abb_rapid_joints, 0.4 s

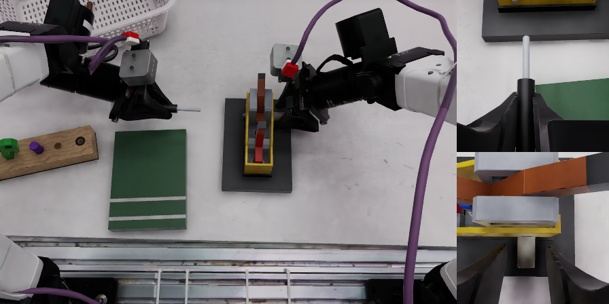R joints 20 103 58 -16 -50 -53, 314 -68 53, 2 83 -56, 100 -3 0, 36. L joints -7 102 64 -44 64 80, 306 128 89, -5 -90 -43, -100 5 1, 14. Camera -3 17 690, 36 1 -93, 1 -100 -1
T_ROB_R: MoveAbsJ [20.3,102.5,57.8,-15.6,-50.5,-53.1], vmax, fine, tool0;
T_ROB_R: g_MoveTo 35.9;
T_ROB_L: MoveAbsJ [-6.7,101.9,63.9,-43.6,63.9,80.0], vmax, fine, tool0;
T_ROB_L: g_MoveTo 14.2;

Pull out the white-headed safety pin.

T_ROB_R: g_MoveTo 31.2;
T_ROB_L: MoveAbsJ [-6.7,101.9,63.6,-43.2,64.4,80.0], vmax, fine, tool0;
T_ROB_L: g_MoveTo 0.0;
